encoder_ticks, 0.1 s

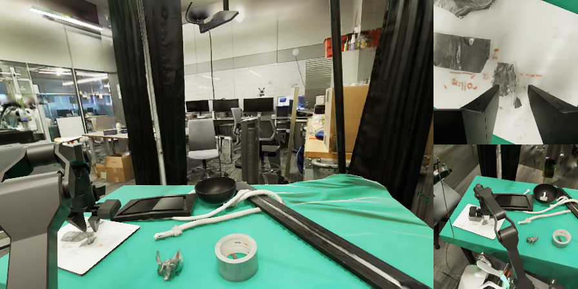R joints 56 131 118 -69 0 27, 269 398 43, 9 12 -99, 48 -87 -6, 29. Camera 5 -205 397, 85 48 -21, 48 -88 -5
2685,3544,3395,1266,2051,2359,29

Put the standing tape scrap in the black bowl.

2687,3548,3374,1291,2054,2363,30
